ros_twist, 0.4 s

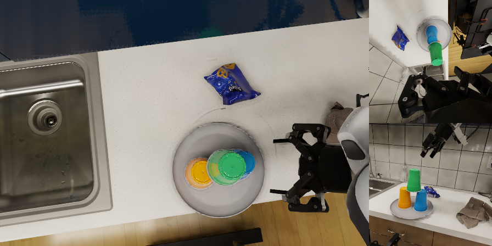R 441 -148 316, 13 52 -84, -97 26 1, 87. Camera 441 23 907, 18 -3 -98, -14 -99 0

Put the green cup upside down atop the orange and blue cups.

twist: {linear: {x: 0.000, y: 0.000, z: 0.001}, angular: {x: 0.00, y: 0.00, z: 0.00}}
gripper: {position: 0.087}
